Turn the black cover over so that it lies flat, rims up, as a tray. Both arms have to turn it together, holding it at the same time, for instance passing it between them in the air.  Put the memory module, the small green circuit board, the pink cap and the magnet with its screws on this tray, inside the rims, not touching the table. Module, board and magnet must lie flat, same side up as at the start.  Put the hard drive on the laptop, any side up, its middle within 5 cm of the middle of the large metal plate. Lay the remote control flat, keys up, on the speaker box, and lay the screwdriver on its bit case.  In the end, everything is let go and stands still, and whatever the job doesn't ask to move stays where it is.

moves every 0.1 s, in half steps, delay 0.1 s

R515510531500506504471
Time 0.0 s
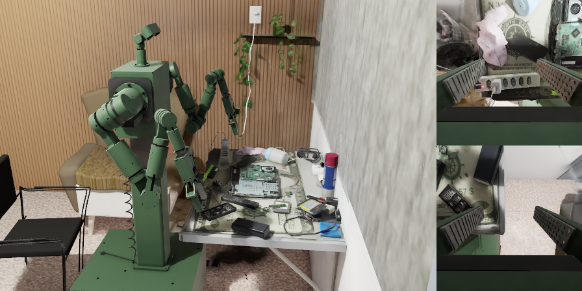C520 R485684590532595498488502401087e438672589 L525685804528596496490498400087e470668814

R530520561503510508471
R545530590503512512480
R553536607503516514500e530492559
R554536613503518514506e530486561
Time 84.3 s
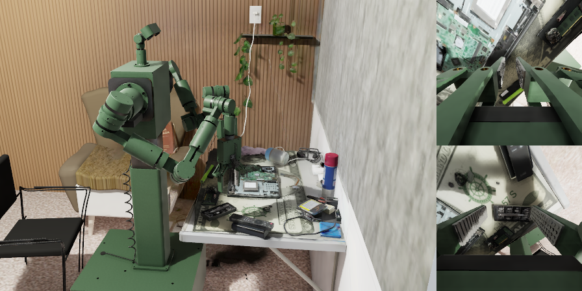C520 R510688633500600500423500437079e468650597 L512692720503600494417499444021e479653772

L537470591502456500500
L527478570500468500500
L519484546500478500500
L508492521500490500500
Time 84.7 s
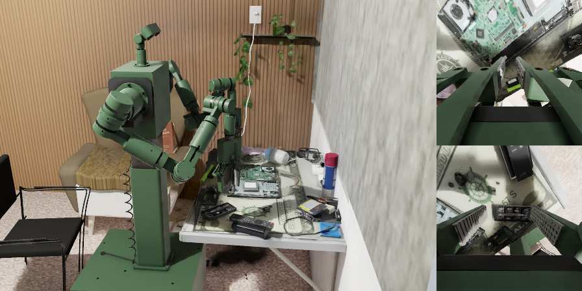C520 R510688633500600500423500437079e468650597 L519687738503600496437499423021e481654777

Le507498509
Le507498509
hold
hold
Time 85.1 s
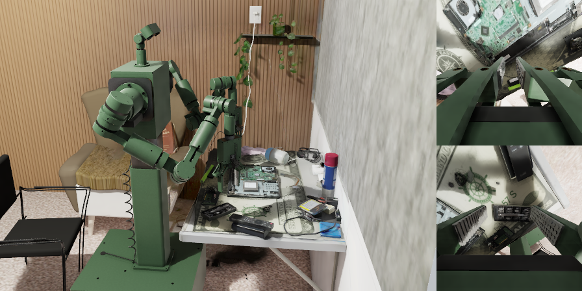C520 R510688633500600500423500437079e468650597 L519686739503600496439499421021e482654779

hold
hold
hold
hold
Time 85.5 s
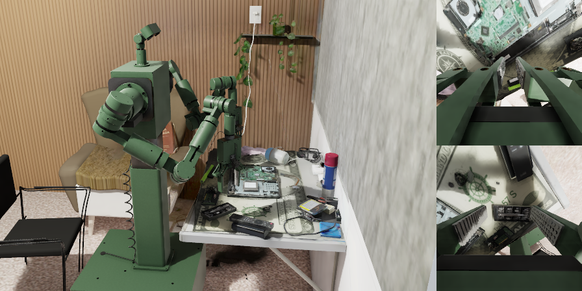C520 R510688633500600500423500437079e468650597 L519686739504600496439499421021e482654779

hold
hold
hold
hold
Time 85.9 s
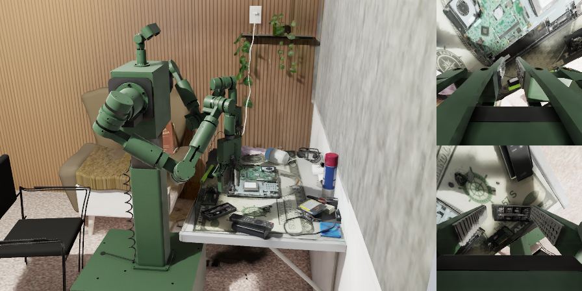C520 R510688633500600500423500437079e468650597 L519686739503600496438499421021e482654779

hold
hold
hold
hold
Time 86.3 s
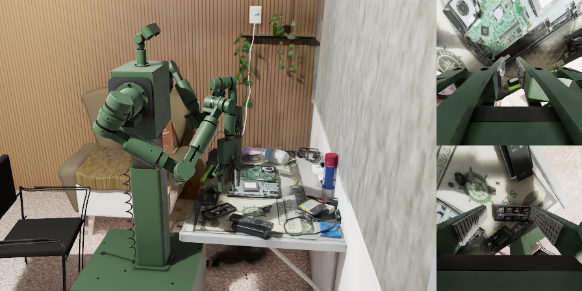C520 R510688633500600500423500437079e468650597 L519686739503600496438499421021e482654779

done
